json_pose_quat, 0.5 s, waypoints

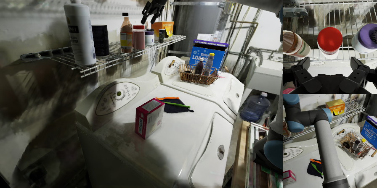R 738 -20 450, 48 1 -88, 0 -100 0, 85. Camera 275 679 498, 48 -71 -51, -81 -59 5
{"arm": {"position": [0.738, -0.020, 0.450], "rotation": [0.003, -0.969, -0.001, -0.246], "gripper": 0.085}}

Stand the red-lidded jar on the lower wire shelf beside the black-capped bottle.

{"arm": {"position": [0.717, -0.020, 0.465], "rotation": [0.000, -0.968, 0.001, -0.250]}}
